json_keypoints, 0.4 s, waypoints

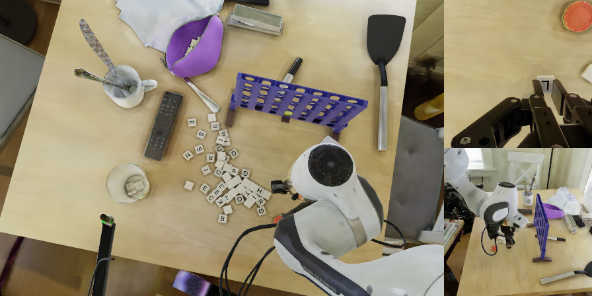R 432 100 49, -2 -3 -100, -44 90 -2, 17. Camera 297 236 1051, 16 6 -99, 39 -92 1
{"arm": {"points": [434.4, 104.1, 168.7, 440.3, 83.7, 49.1, 423.9, 117.0, 48.4]}}

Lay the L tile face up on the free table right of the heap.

{"arm": {"points": [440.3, 87.3, 150.1, 444.1, 78.6, 30.1, 434.9, 96.4, 30.2]}}
